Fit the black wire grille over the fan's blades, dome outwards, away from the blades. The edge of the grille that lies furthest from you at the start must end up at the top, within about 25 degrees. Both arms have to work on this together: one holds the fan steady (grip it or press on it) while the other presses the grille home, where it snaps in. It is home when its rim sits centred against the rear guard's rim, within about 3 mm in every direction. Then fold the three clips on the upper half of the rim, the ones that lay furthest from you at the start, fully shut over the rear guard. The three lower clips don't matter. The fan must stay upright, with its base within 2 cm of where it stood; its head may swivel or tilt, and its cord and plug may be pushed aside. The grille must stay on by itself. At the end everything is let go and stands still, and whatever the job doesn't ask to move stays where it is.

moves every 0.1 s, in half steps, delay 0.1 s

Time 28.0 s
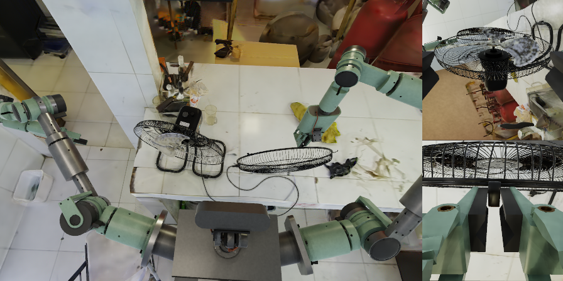C561 R582703355498600497400498491010e655619329 L372722370596523483481596522077e352662365

R479496483498500502491
R477496481496502502491
R479498481
R479498483498500502491
R479496483498500504491
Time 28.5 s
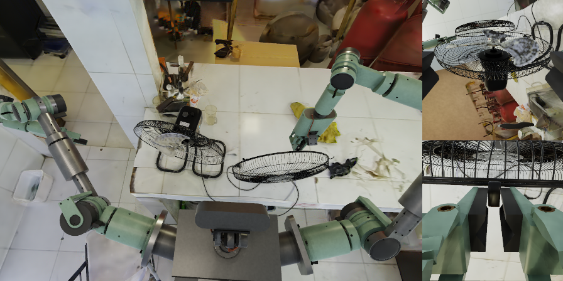C561 R578703351497600495400496491010e652618330 L372722370596523483481596522077e352662365

R479496483496500504491
R479496483
R477498481498502502491
R477498481
R479496481496500502491
